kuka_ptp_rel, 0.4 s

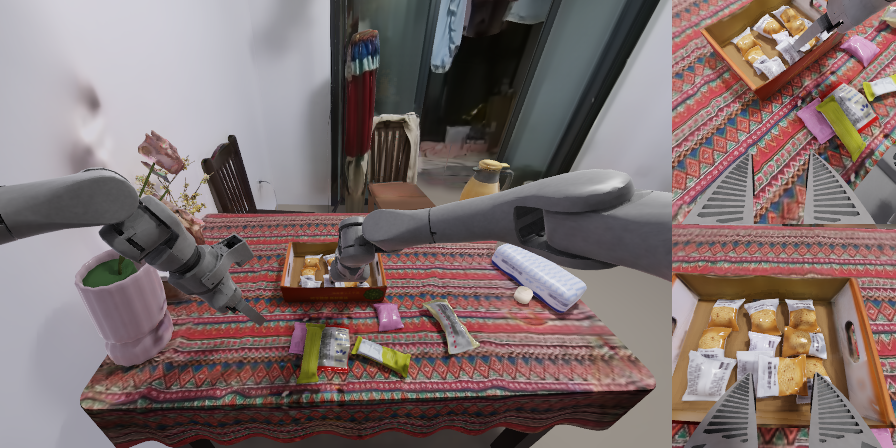R joints 32 -21 -112 -83 136 -8 -54, 640 -16 52, 49 1 -87, 3 -100 0, 78. L joints -27 80 86 -125 -94 63 12, 466 225 131, 27 -23 -94, -65 -76 0, 70. Base. Camera 49 23 677, 82 -1 -57, -1 -100 0

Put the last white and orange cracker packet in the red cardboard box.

R: PTP_REL {A1 0.22, A2 0.22, A3 -0.27, A4 0.14, A5 0.12, A6 0.24, A7 0.34}
R: GRIP(78.1)
L: GRIP(71.4)
